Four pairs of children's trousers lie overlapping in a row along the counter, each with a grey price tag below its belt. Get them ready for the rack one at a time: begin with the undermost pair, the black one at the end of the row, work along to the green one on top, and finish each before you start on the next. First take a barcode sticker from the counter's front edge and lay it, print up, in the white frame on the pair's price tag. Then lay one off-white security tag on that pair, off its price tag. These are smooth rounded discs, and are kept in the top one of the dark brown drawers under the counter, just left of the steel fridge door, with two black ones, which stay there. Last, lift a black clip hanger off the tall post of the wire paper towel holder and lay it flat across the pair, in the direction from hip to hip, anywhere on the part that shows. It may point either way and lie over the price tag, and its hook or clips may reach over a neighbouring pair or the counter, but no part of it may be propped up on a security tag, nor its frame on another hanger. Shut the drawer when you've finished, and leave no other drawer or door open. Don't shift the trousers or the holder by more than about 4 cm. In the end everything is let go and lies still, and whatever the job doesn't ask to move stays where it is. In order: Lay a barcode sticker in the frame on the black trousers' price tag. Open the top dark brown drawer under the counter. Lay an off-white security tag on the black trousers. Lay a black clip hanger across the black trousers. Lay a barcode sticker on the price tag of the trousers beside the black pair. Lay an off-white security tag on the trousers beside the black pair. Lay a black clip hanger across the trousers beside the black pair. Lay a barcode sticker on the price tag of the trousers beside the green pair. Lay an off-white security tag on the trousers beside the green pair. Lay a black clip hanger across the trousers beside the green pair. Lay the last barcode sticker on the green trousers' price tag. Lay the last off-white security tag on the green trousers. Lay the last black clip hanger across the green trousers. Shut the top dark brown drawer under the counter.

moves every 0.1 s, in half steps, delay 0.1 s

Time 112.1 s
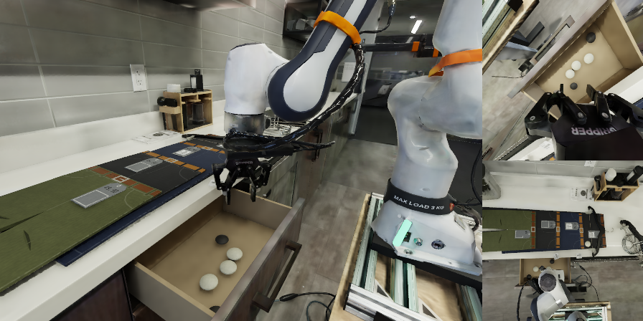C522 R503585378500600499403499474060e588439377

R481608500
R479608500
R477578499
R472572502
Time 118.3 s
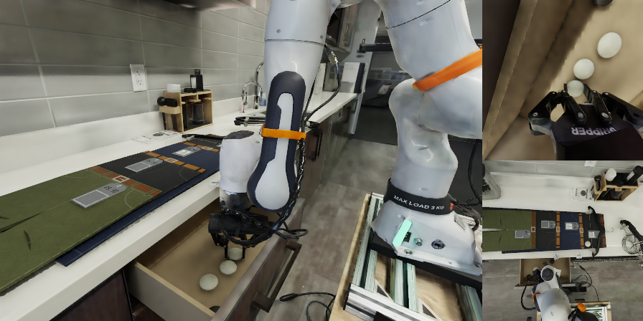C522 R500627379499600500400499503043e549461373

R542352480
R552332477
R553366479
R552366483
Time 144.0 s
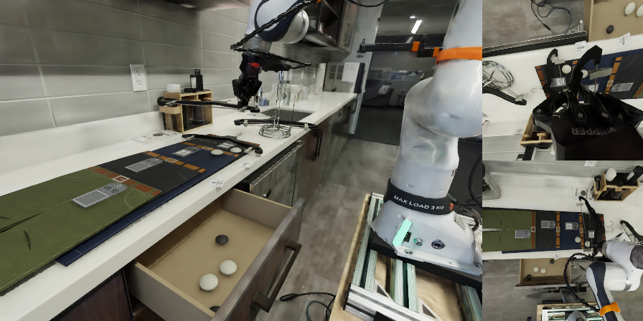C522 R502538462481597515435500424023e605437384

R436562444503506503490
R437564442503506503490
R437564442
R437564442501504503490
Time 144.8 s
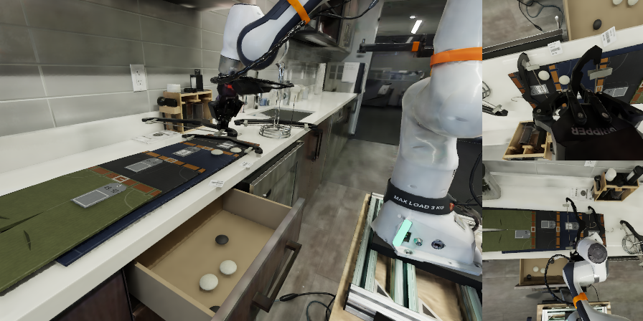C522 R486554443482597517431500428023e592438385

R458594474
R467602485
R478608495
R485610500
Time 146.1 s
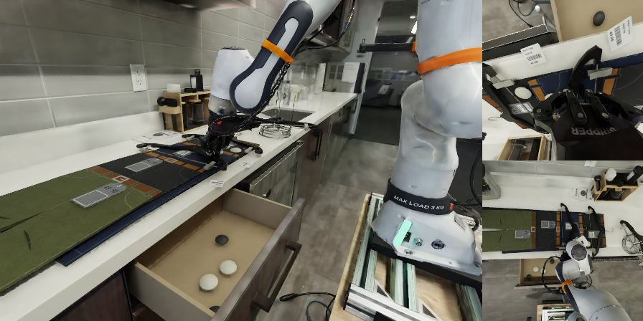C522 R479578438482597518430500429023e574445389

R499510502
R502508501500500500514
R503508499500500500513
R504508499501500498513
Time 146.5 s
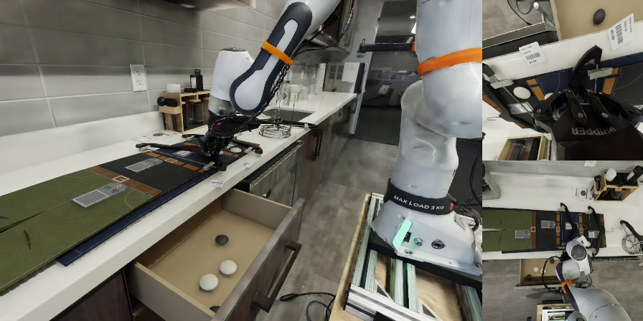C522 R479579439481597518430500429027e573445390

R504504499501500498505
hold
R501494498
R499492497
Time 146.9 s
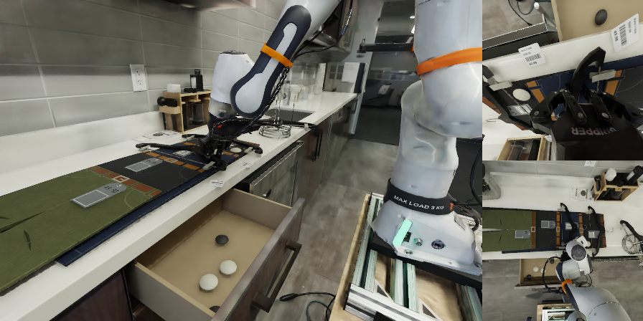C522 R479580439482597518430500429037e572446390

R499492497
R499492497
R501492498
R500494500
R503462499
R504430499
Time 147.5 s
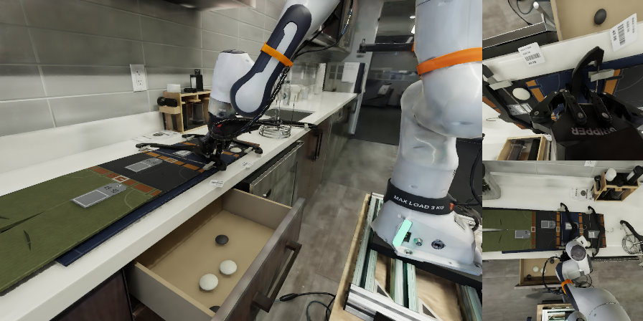C522 R479579439481596518430500428037e574445389

R517404493
R527390488
R527418488
R525454489
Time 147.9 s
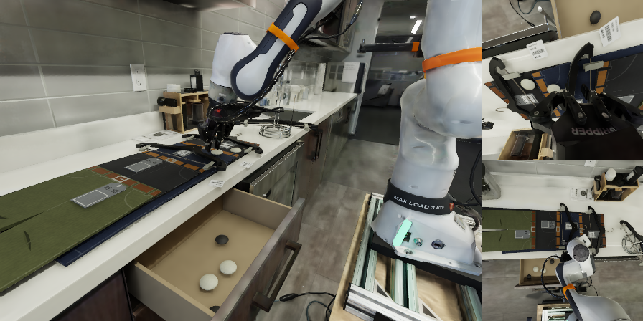C522 R479567439480596519430500429037e580442387

R522488490
R518506491
R514512494
R512508495
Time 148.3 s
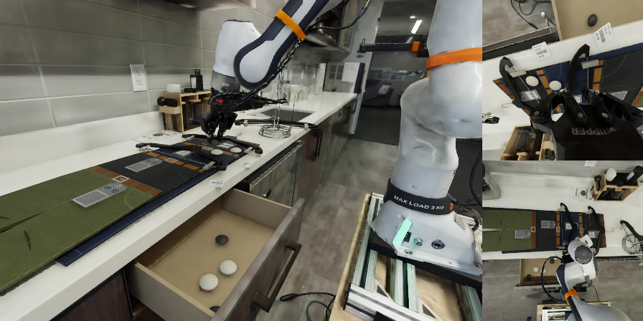C522 R481562438480596519429500429037e586440386

R508506496
R505502497
hold
hold
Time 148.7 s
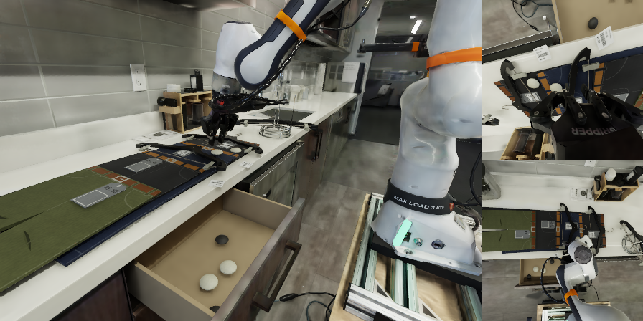C522 R482563437482597518429500429037e586440386

hold
hold
R525506506495492494524
R553512511491484489524
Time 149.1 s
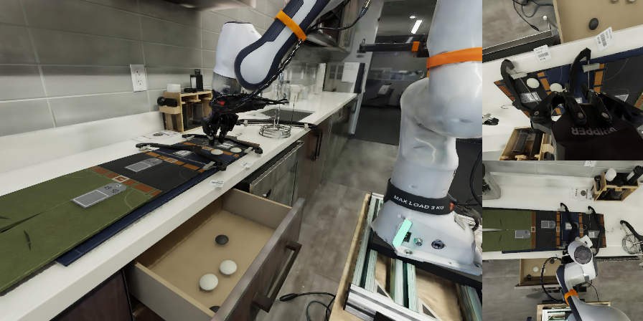C522 R482564437482597518431501428038e586440386

R575518515486478485520
R586518519482476484511
R563510514487484489500
R556510509488484492500
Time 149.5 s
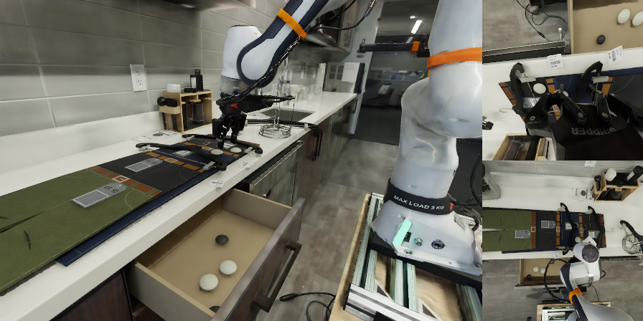C522 R492567440490599512439503421060e588439386

R549510505488486492500
R549512503488486492500
R536508505491492495500
R530506505490492497500
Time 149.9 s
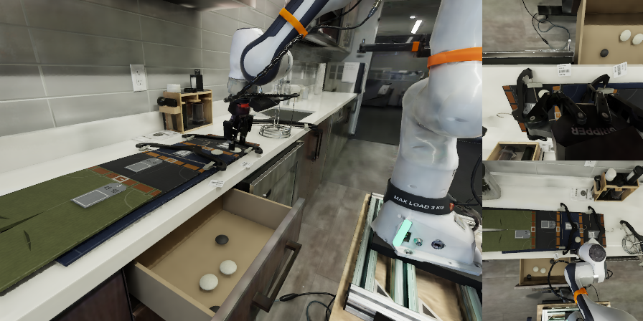C522 R500568441495600507447503416060e590439387

R526504504492494498500
R524504503492494498500
R522504503492496498500
R520502502492496499500
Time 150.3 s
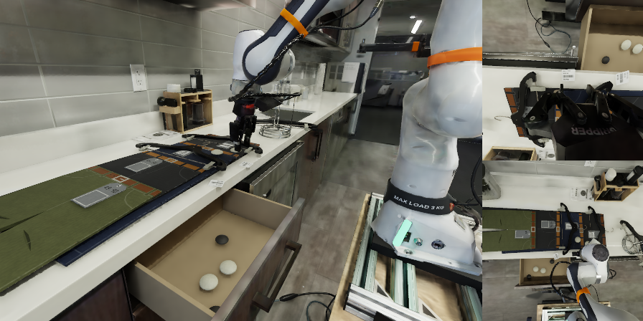C522 R505569442498600504451503413060e590439387

R518502504494498500500
R518502504494498500500
R516502503494498500500
R510500503
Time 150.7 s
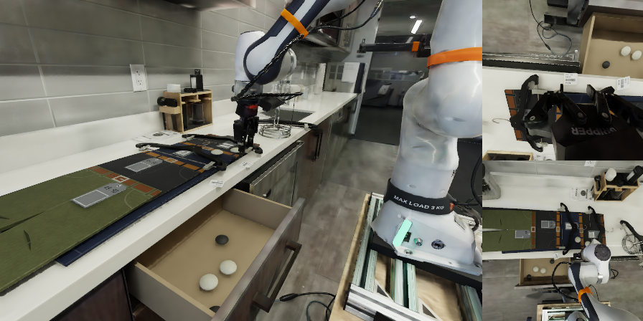C522 R508570442501600502454502411060e591439387

R506500502
hold
hold
R498498499497504503500
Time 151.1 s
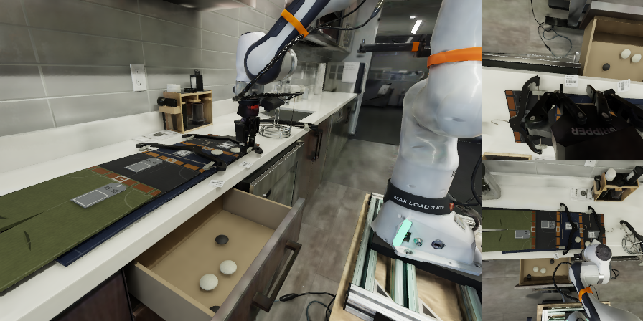C522 R509571443502600501455502411060e591439387

R497498501497504503500
hold
hold
hold
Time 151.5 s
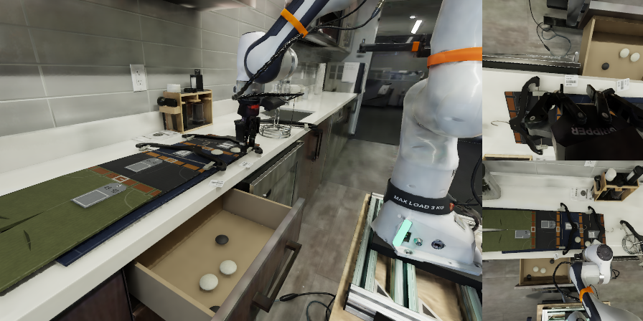C522 R509570443501600500454500411060e591439387

hold
hold
hold
hold
hold
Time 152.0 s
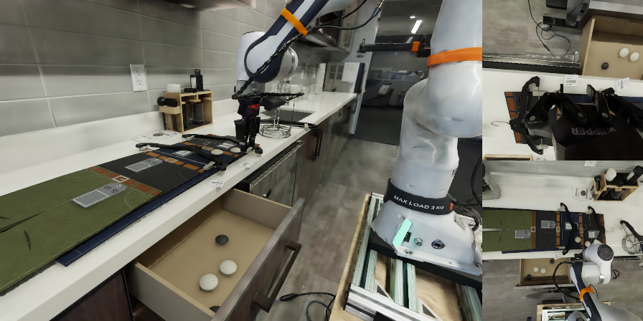C522 R509570443500600500454500411060e591439388

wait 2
R499526502
R497546501
R497558501500502500500
R496566505
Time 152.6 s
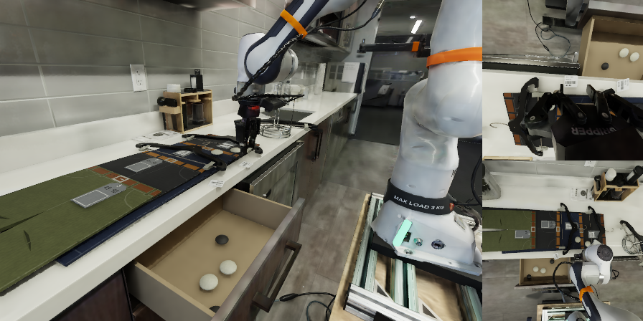C522 R509572442500600499453500412060e590439388

R494562506
R493554508
R493544508
R494538506
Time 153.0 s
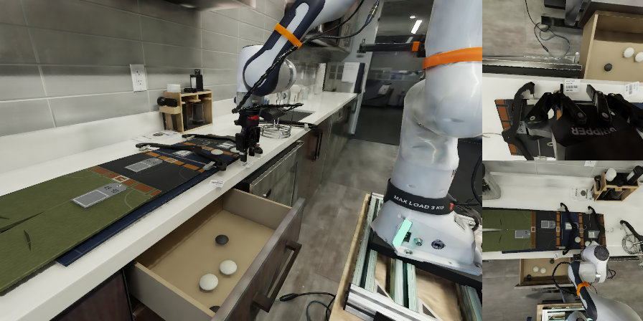C522 R509579442501600499453499412060e585441390

R494532506
R494526506
R494522506
R494520506
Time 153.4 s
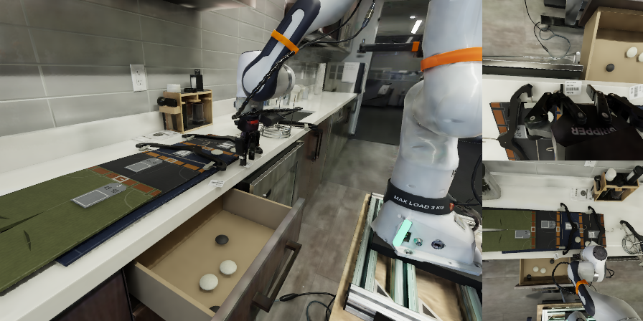C522 R509583442501600499453499412060e583442391

R494520506
R494520506
R494520505
R494520505
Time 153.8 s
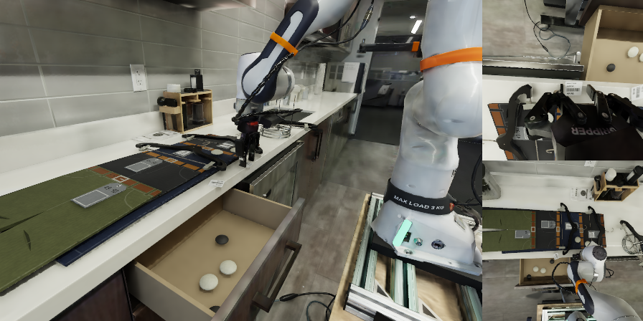C522 R509584442501600499453499412060e582442391

R494518505
R496516507
R496514507
R496512507
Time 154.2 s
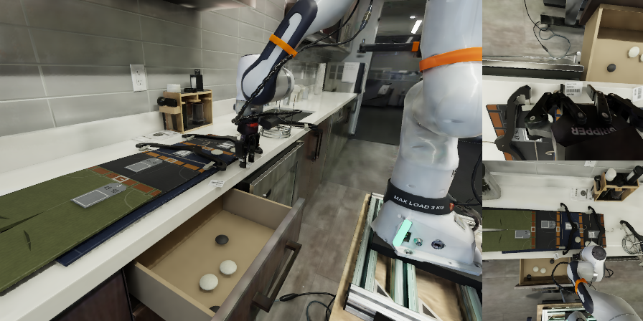C522 R509585442501600499453499412060e581442391

R494512505
R494510505
R497510503
R497508503
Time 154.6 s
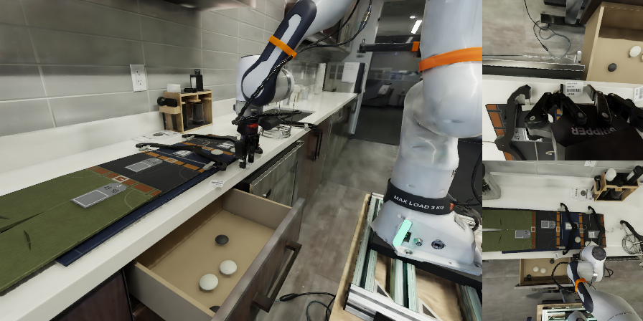C522 R509585443500600499453500412060e581442391

R497504501
R500504500
R500504500
R500504500
R500504500
R500504500
R500504500
R500504500
R500504500
R500504500
R500500500
R500498500
R500498500500502500472
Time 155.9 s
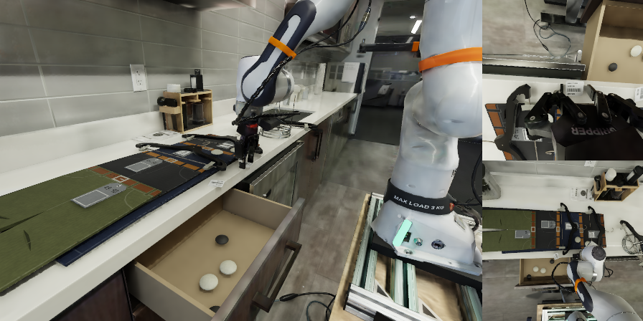C522 R508586443500600500453500412060e580443391

R500498500500502500472
R502496501500502500475
R506494500501502498485
R509490499501502498491
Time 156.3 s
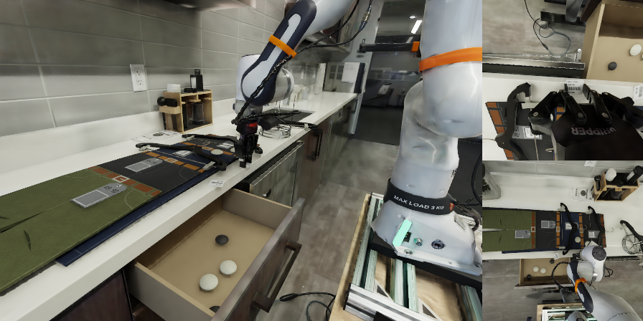C522 R508585443499600500453500412042e581442391

R509490499501502498491
R509490499501502498491
R509490499
R509490499
R509490499
R509490499
R509460499
R509430499
R497388497
R485354495
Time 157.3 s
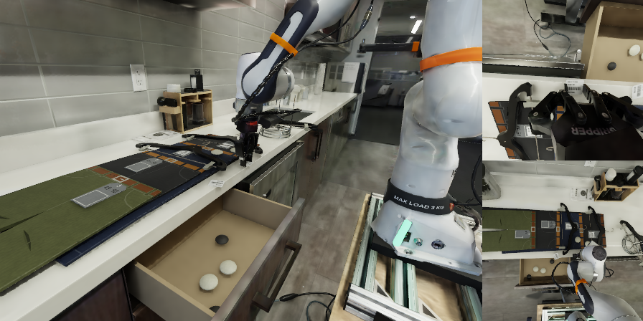C522 R508582443500600500453500412042e583442390

R457368489
R437398482
R420438474501502498490
R409466475
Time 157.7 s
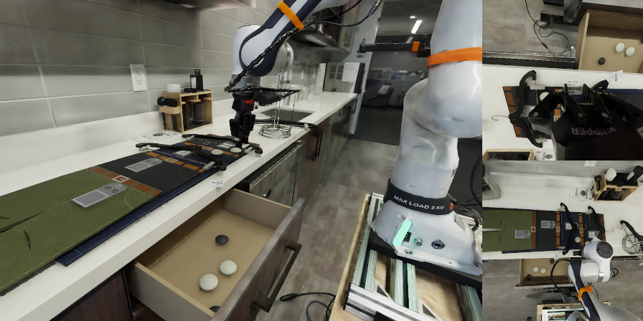C522 R502565441498600500452499412042e590439387

R404480478499504496490
R399486480499504496490
R395488481499504496490
R393488481497504495490
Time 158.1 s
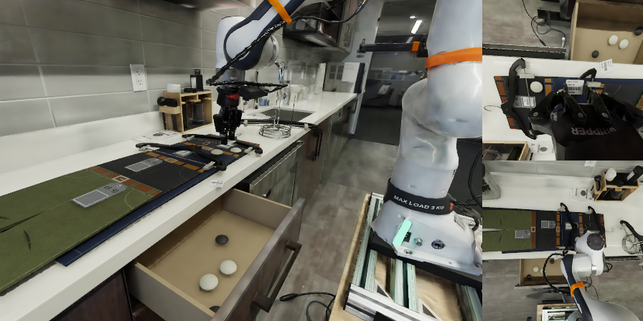C522 R490562437498600501452500412042e585440387

R392486478497506495490
R390484477497506497490
R388484477497506497490
R388484475497504497490
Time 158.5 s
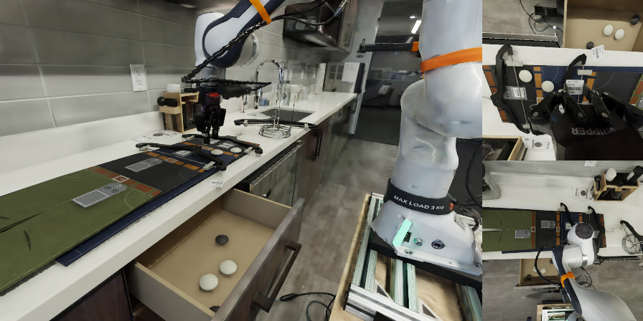C522 R476561434499600502451501413042e576444388

R388484475497504497490
R388484475496506499490
R388484475496506499490
R390484475495506496490
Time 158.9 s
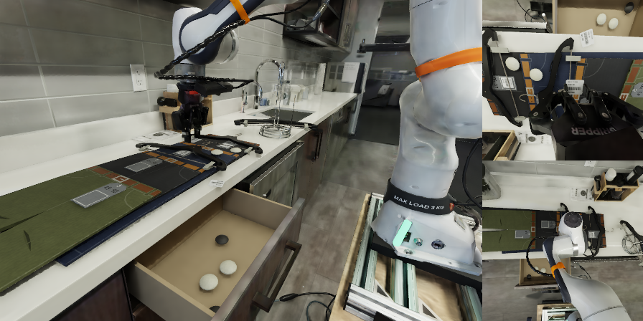C522 R462559431499600502450501414042e567448389

R390484475495504496490
R388484475497504497490
R386484474496504499490
R387486472496506499490
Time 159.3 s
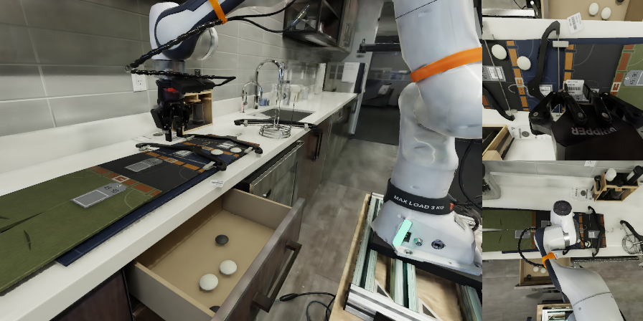C522 R449558428499600502449501414042e558455389

R393486472496506499490
R403486475497504497490
R414488479497504497490
R436490484
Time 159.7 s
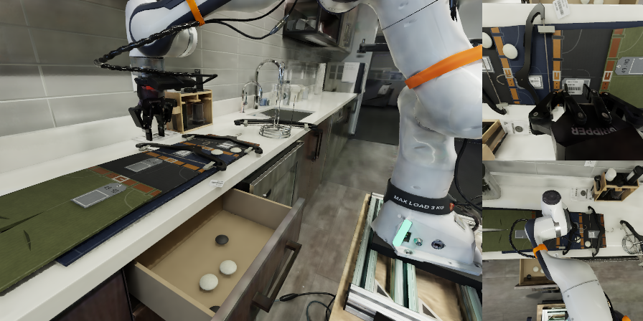C522 R436557424499600502447501415042e549462390

R445490487
R454490487
R458488487
R461486483
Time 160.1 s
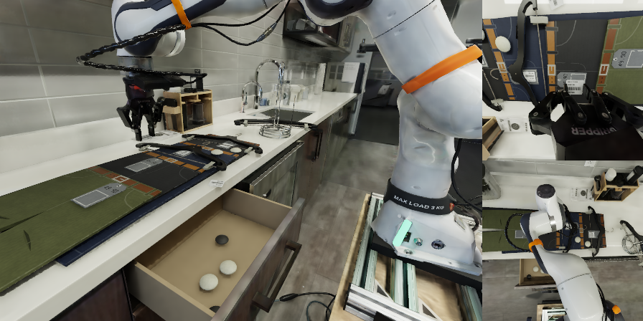C522 R429557424500600502447501415042e544468390

R465488485
R468488483
R468488483
R469490484
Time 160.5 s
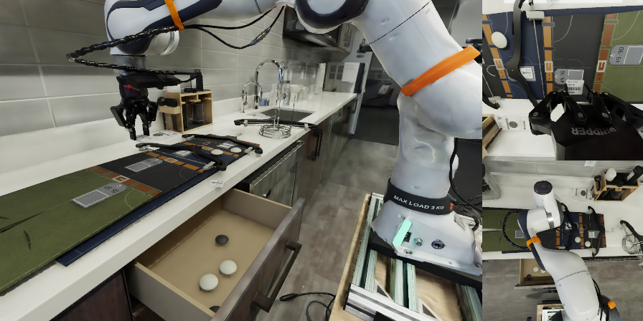C522 R426556423500600502447501415042e541472390

R475490486
R481492486
R487492488
R492490487
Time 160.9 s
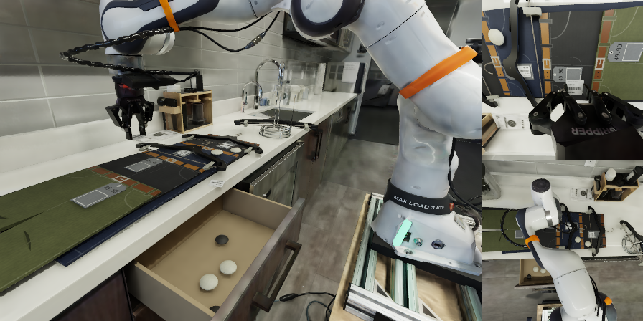C522 R423556423500600502447502415042e539475390

R492490487
R494488487
R493490489
R495494494
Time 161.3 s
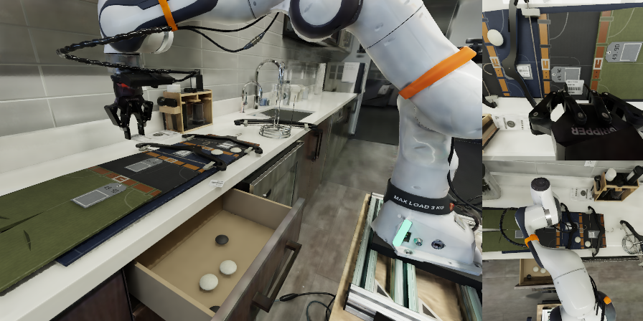C522 R423555422500600501446501416042e539476390

R497500497
hold
hold
hold
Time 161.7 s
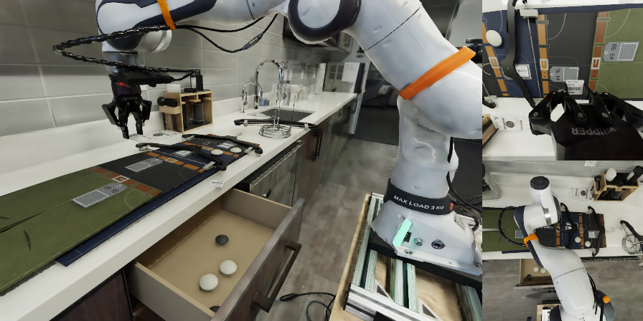C522 R422555421500600500446500416042e538477390

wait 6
R504520499500502500490
R508544496
R510566495
R508582494
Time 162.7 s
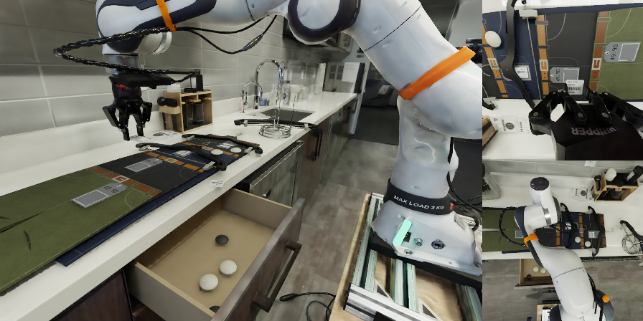C522 R422557421501600500446500416042e538478390

R506566495
R504560495
R501552496
R501548496
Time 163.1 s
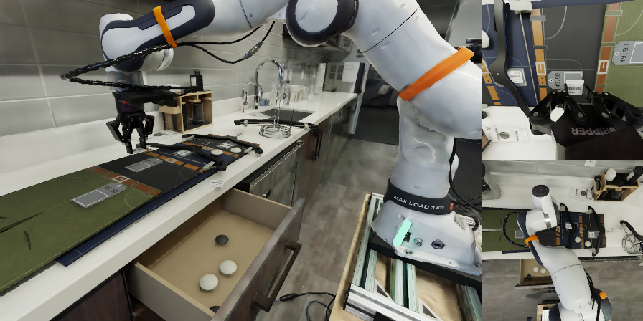C522 R423567420502600500445501416042e537479390

R501536496
R501534496
R499530497
R499528497
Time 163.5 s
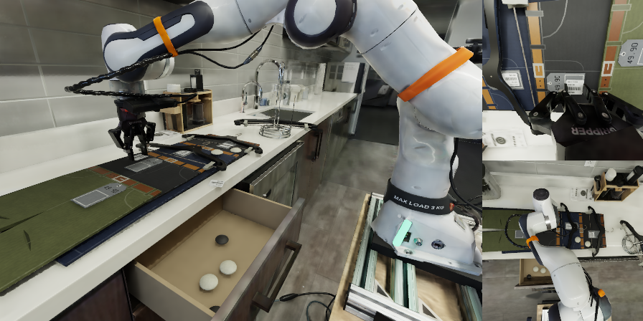C522 R424572420502600500445501416042e537480390

R499528497
R499528497
R499528497
R499528497
